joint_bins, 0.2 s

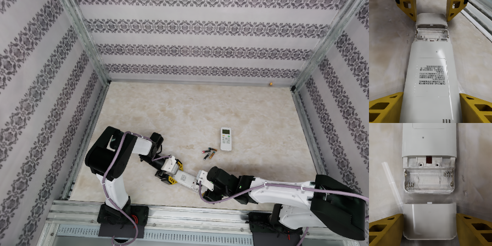R joints 65 81 28 -8 -2 -3, 119 -37 18, 17 46 -87, 93 -36 0, 52. L joints -20 107 40 -28 59 96, 172 95 12, -33 -78 -53, -92 38 1, 53. Camera -88 45 872, 53 3 -85, 5 -100 -1

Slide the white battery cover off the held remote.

128 128 128 128 128 128 112 128 128 128 128 127 127 104
